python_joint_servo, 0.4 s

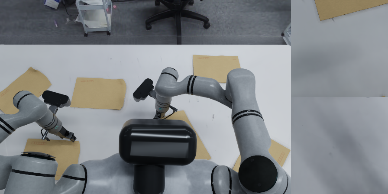R joints 74 101 -147 -69 -103 -73 192, 305 -50 14, -2 2 -100, 82 -57 -3, 47. L joints -10 -68 112 111 114 85 -199, 210 332 46, -1 -3 -100, -29 -96 3, 46. Camera -49 7 944, 45 1 -89, 1 -100 0
right.servo_j([1.289, 1.765, -2.561, -1.202, -1.795, -1.275, 3.350])
right.gripper.move(0.047)
left.servo_j([-0.176, -1.186, 1.953, 1.939, 1.988, 1.484, -3.471])
left.gripper.move(0.046)

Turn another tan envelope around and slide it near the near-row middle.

right.servo_j([1.246, 1.744, -2.559, -1.289, -1.842, -1.285, 3.702])
right.gripper.move(0.046)
left.servo_j([-0.178, -1.186, 1.953, 1.939, 1.987, 1.486, -3.471])
